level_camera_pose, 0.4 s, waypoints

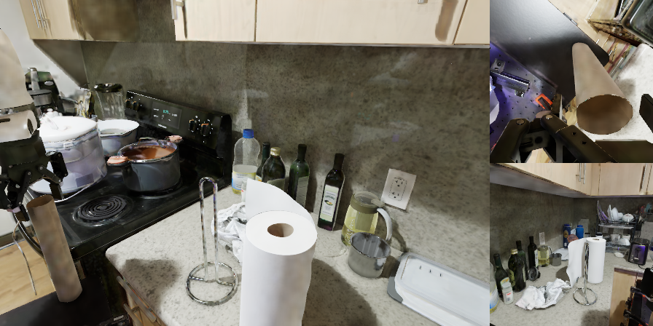R -421 322 462, 1 100 0, 20 0 98, 79. Camera 576, 1 41 91, 100 -2 0
R395580365501600500520500598079

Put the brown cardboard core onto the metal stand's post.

R395580365500600500520500598039
